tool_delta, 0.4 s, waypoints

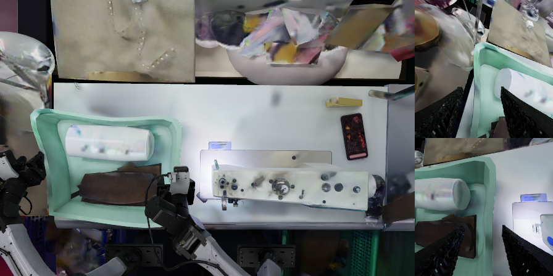R -98 952 -155, -18 82 55, 98 22 0, 66. L -531 937 -91, 2 72 69, 95 -23 21, 65. Camera 1098, 1 100 -3, 100 -1 0

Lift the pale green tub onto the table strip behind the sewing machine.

R484512490499495504499 L480486501500494499501
